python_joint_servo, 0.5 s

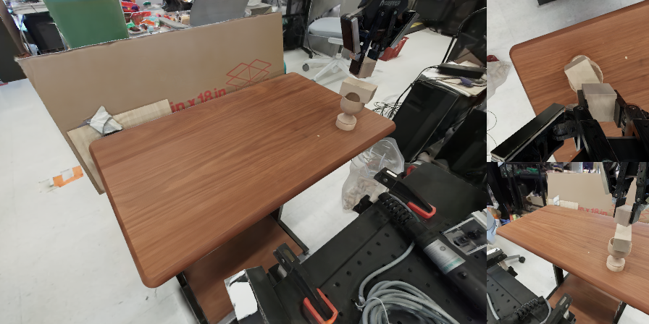R joints 0 9 -18 -129 3 137 -5, 503 -162 136, -3 1 -100, 26 97 0, 29. Camera 256 276 321, 59 -40 -70, -55 -83 1
arm.servo_j([-0.004, 0.163, -0.310, -2.258, 0.055, 2.397, -0.086])
arm.gripper.move(0.029)

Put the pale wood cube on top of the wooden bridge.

arm.servo_j([-0.009, 0.126, -0.313, -2.302, 0.029, 2.434, -0.084])
arm.gripper.move(0.000)
